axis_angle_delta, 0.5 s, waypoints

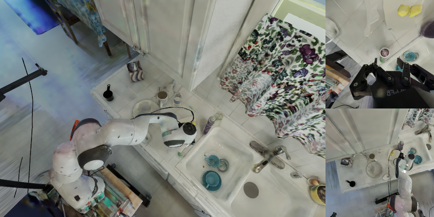R 553 -315 310, 0 1 -100, 69 -72 -1, 73. Camera 240 -392 1438, 36 28 -89, 61 -79 0

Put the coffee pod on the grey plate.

position: 0.7 0.9 -7.1; rotation: -0.30 0.00 -0.95 1.7; gripper: 7.2
